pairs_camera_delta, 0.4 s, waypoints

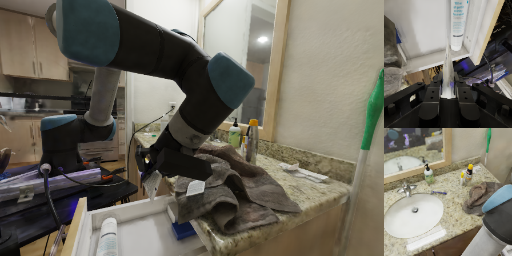R -98 115 376, -55 67 49, -82 -34 -45, 15. Camera 234, 5 -99 -13

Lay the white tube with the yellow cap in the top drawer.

position x=-37 y=+24 z=-25 rotation rx=+2.2 ry=+1.1 rz=+1.5 grip=-14
